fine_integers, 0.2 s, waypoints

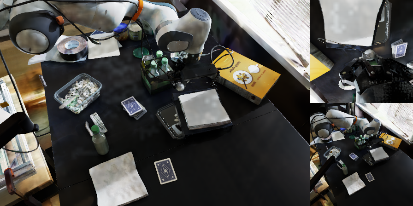R 715 -223 96, -8 9 -99, -97 23 10, 41. Camera 265 -736 844, 33 52 -79, 84 -54 -1
71516,-22268,9606,19438,-24570,-1876,4108

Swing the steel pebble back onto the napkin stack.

70879,-23987,9489,20891,-23274,-1545,81
